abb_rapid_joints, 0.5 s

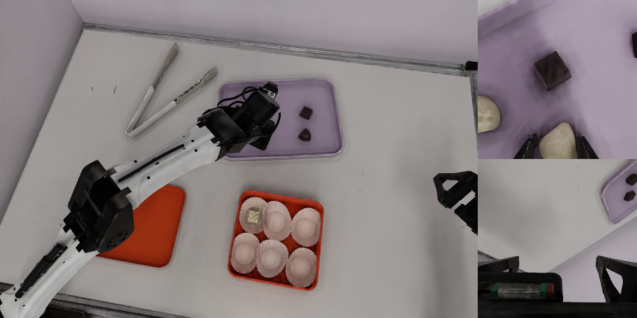R joints 0 71 52 -30 -7 33, 345 -376 175, 65 13 -75, 33 84 43, 90. L joints -41 157 139 -38 -12 -17, 514 0 16, 55 -20 -81, -35 -94 0, 31. Camera 131 -14 758, 36 7 -93, 15 -99 -1
T_ROB_R: MoveAbsJ [0.2,70.6,52.4,-30.2,-7.1,33.3], vmax, fine, tool0;
T_ROB_R: g_MoveTo 90.2;
T_ROB_L: MoveAbsJ [-40.9,156.7,138.9,-37.7,-11.9,-17.3], vmax, fine, tool0;
T_ROB_L: g_MoveTo 31.0;

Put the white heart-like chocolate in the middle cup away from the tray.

T_ROB_L: MoveAbsJ [-40.8,157.3,140.2,-39.0,-11.8,-17.3], vmax, fine, tool0;
T_ROB_L: g_MoveTo 20.1;
